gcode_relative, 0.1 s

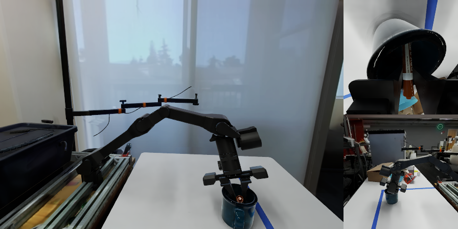R 537 -128 80, 22 -40 -89, 94 -17 30, 14. Camera 351 -582 446, -5 97 -22, 100 6 1

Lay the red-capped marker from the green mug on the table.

G91 G1 X-4.1 Y-2.2 Z9.4 A0.9 B-0.1 C1.0 S7.6
